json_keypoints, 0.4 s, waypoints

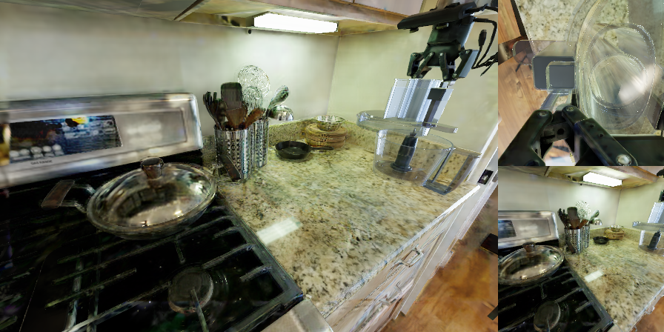R 480 -186 292, -1 3 -100, 97 -22 -2, 65. Camera 199 507 365, 78 -42 -46, -47 -88 0
{"arm": {"points": [481.8, -189.9, 411.6, 439.1, -176.9, 292.5, 521.5, -195.7, 290.9]}}

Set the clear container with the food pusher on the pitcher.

{"arm": {"points": [462.4, -304.4, 411.5, 440.3, -304.3, 291.5, 484.7, -304.7, 291.5]}}
